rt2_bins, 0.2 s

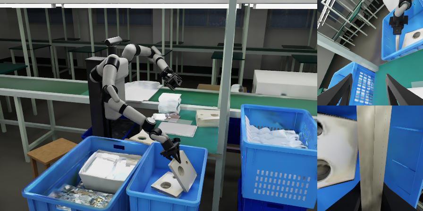R 568 -422 26, 57 -6 -82, 82 -8 57, 16. L 427 11 302, 48 -85 -22, -64 -17 -75, 45. Camera 898 -1663 812, -31 89 -34, 94 33 0

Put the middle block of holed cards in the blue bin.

0 128 128 120 128 129 128 255 128 128 128 128 128 128 126
